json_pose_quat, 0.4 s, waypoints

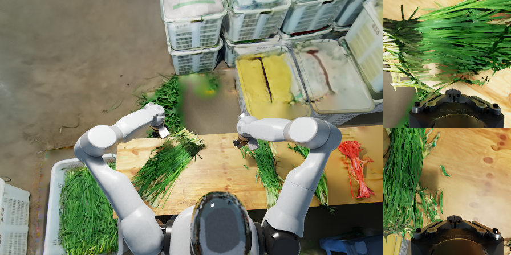R 450 -178 107, -1 0 -100, -35 94 0, 0. L 503 249 105, 0 0 -100, -56 83 0, 0. Camera 22 51 1371, 40 3 -92, 2 -100 -2
{"right": {"position": [0.450, -0.178, 0.107], "rotation": [0.003, 0.177, -0.984, -0.001], "gripper": 0.000}, "left": {"position": [0.503, 0.249, 0.105], "rotation": [0.000, 0.294, -0.956, 0.000], "gripper": 0.000}}

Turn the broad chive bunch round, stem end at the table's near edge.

{"right": {"position": [0.450, -0.179, 0.107], "rotation": [0.002, 0.179, -0.984, 0.001]}, "left": {"position": [0.551, 0.237, 0.107], "rotation": [-0.001, 0.377, -0.926, 0.001]}}
